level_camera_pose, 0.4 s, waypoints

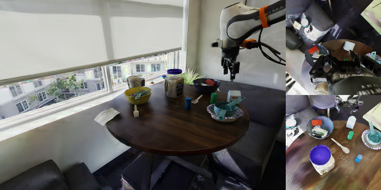R 465 232 781, 20 97 14, -2 14 -99, 72. Camera 374, -3 37 93, 100 7 0
R616558445520597514498514401072

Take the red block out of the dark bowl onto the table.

R614562482491597522539524411073
